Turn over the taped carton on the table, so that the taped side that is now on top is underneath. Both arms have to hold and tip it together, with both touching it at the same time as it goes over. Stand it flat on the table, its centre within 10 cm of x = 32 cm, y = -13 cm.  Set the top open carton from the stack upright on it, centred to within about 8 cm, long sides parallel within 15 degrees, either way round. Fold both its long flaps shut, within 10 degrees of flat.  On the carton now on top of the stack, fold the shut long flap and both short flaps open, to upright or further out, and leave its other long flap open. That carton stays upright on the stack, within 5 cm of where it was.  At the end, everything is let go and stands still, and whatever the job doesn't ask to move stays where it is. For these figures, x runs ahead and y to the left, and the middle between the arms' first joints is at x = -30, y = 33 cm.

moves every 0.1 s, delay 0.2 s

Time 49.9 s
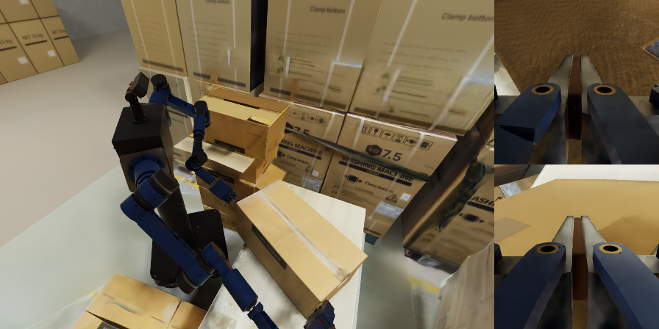C541 R576746320547570554432568471000 L491746438569570483569443544000

R500500501500499500500 L501501499
R499500501 L501500498
R499500501 L501500498
L501500498
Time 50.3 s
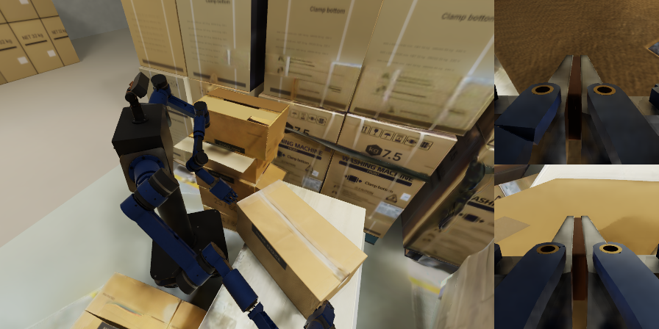C541 R576746320546570555432568471000 L491746437569570483569442544000

L501500498
R499500501 L502500498
R499500501500499500500 L502500498499500500500
R499500501 L501500498
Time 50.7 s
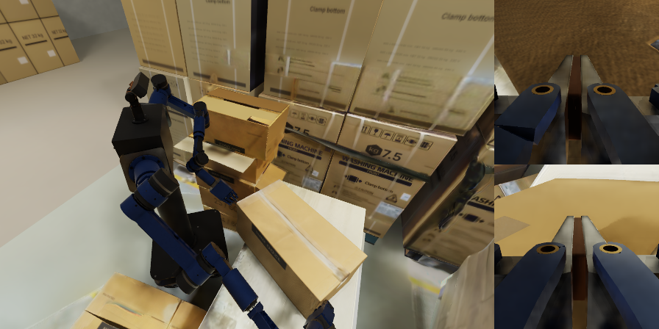C541 R576746320547570554433568471000 L492746437569570483569442544000

R499499501 L501500498
R499500501 L501500498
R499500502500499500500 L501500498500501499500
L501500498
